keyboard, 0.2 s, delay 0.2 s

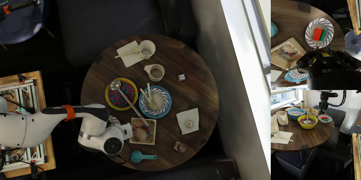R -124 1253 0, -11 97 24, -83 -22 52, 38. Camera 1347, 0 99 14, 100 0 0

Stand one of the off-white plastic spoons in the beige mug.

> d14 r5 w20 k2 q8 l1 x11
